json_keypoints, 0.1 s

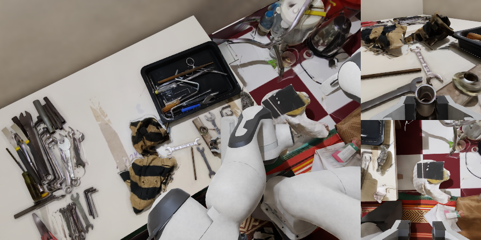R 219 -573 297, -1 1 -100, -6 -100 0, 23. L 285 -197 33, 42 70 -58, 85 -53 -2, 19. Camera 170 18 1015, 26 -15 -95, -50 -87 0
{"right": {"points": [221.0, -573.4, 417.4, 220.4, -551.5, 297.5, 218.0, -594.1, 297.4]}, "left": {"points": [234.5, -281.5, 102.7, 301.2, -207.7, 32.8, 267.8, -187.1, 33.8]}}

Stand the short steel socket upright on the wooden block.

{"right": {"points": [221.2, -573.5, 417.5, 220.5, -551.6, 297.6, 218.1, -594.4, 297.5]}, "left": {"points": [234.9, -284.2, 104.7, 295.4, -206.0, 36.0, 278.5, -195.4, 36.2]}}
